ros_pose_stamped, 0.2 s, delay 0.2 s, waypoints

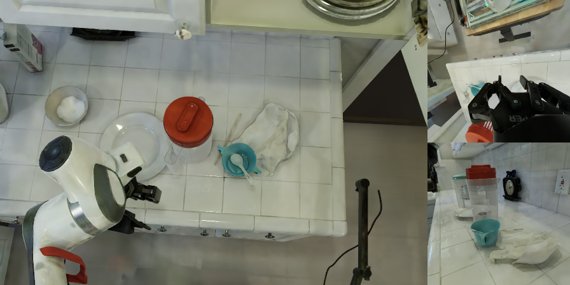R 366 46 389, -8 -31 -95, 16 93 -32, 56. Camera 229 -123 1378, 27 0 -96, 2 -100 0
pose: {position: {x: 0.3657, y: 0.0460, z: 0.3894}, orientation: {x: -0.084, y: -0.983, z: 0.161, w: 0.026}}
gripper: {position: 0.0556}

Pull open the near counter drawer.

pose: {position: {x: 0.3152, y: 0.0648, z: 0.3494}, orientation: {x: -0.077, y: -0.982, z: 0.170, w: 0.021}}
gripper: {position: 0.0564}
